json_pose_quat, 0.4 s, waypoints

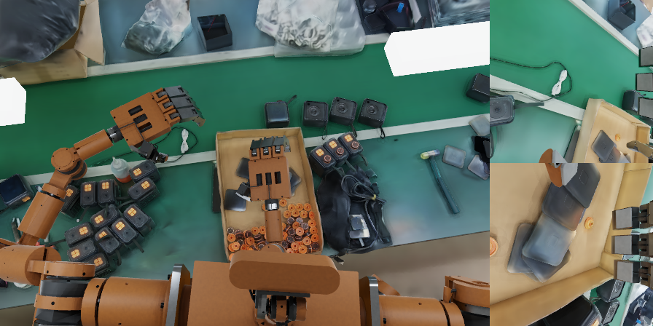R 469 19 72, 14 -10 -99, -71 69 -17, 74, tips -130 -45 139, -175 -127 131, -154 -158 129, -129 -184 116. L 491 315 220, -3 10 -99, 99 -14 -4, 114, tips -133 41 141, -208 171 111, -182 200 110, -153 225 99. Camera -46 55 1355, 39 2 -92, 6 -100 1
{"right": {"position": [0.469, 0.019, 0.072], "rotation": [0.045, -0.389, 0.917, -0.072], "gripper": 0.074, "thumb": [-0.130, -0.045, 0.139], "index": [-0.175, -0.127, 0.131], "middle": [-0.154, -0.158, 0.129], "ring": [-0.129, -0.184, 0.116]}, "left": {"position": [0.491, 0.315, 0.220], "rotation": [0.046, -0.756, -0.653, -0.023], "gripper": 0.114, "thumb": [-0.133, 0.041, 0.141], "index": [-0.208, 0.171, 0.111], "middle": [-0.182, 0.200, 0.110], "ring": [-0.153, 0.225, 0.099]}}

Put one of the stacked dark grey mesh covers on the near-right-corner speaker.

{"right": {"position": [0.473, 0.031, 0.078], "rotation": [0.013, -0.395, 0.918, -0.046], "gripper": 0.073, "thumb": [-0.129, -0.045, 0.139], "index": [-0.174, -0.127, 0.131], "middle": [-0.153, -0.158, 0.129], "ring": [-0.128, -0.184, 0.116]}, "left": {"thumb": [-0.134, 0.041, 0.141], "ring": [-0.154, 0.225, 0.099]}}
